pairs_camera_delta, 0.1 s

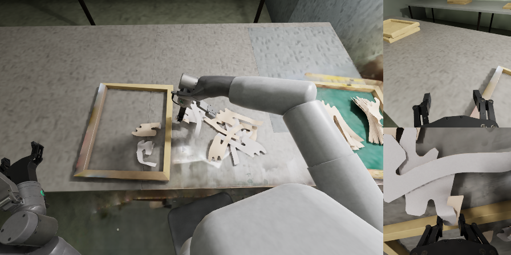R -53 -49 843, -20 39 90, -23 87 -43, 25. L -493 74 515, -62 -56 55, 77 -57 28, 72. Camera 791, 0 -45 -89

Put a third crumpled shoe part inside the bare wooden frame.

R: position x=-1 y=+4 z=-3 rotation rx=-2.2 ry=-7.0 rz=+3.5 grip=-25 | L: position x=+0 y=+0 z=+0 rotation rx=+0.0 ry=+0.1 rz=+0.0
